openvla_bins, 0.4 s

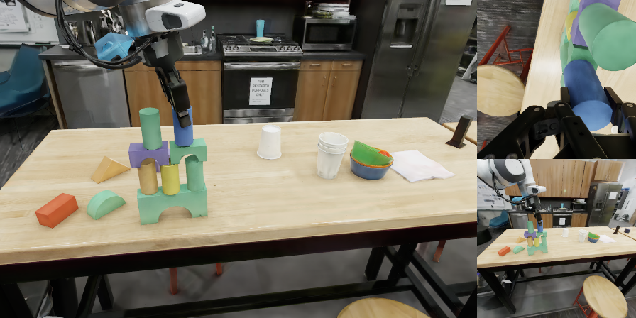R -112 -83 619, 18 81 56, -40 -46 79, 38. Camera 487, 3 -87 -50

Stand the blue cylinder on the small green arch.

128 128 128 128 128 128 0
